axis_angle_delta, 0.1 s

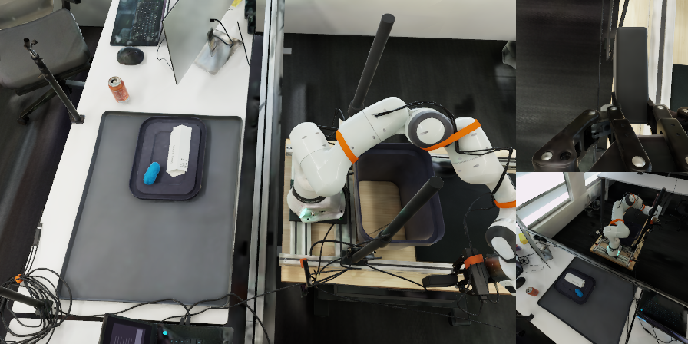R 285 496 88, 4 -42 -91, -99 -12 1, 27. Camera 609 -148 1454, -45 -3 -89, -7 100 0

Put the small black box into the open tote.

position: 0.9 0.0 3.5; rotation: -0.64 0.01 -0.77 1.7; gripper: 0.0
